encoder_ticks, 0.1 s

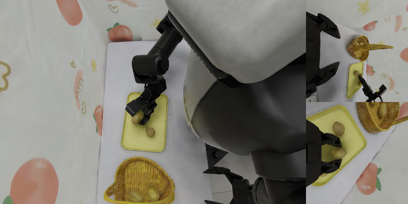R joints -4 -37 45 -129 -57 65 -41, 274 -52 21, 42 26 -87, 62 -78 7, 49. L joints 96 19 2 -120 9 -35 5, 27 263 115, 80 -12 -58, -14 -99 1, 92. Camera 207 134 808, -3 -32 -95, -99 10 0
2008,1630,2562,575,1402,2788,1579,49,3143,2267,2076,686,2151,1652,2102,92

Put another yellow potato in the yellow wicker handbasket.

2006,1631,2562,573,1401,2788,1578,33,3143,2267,2076,686,2151,1652,2102,92
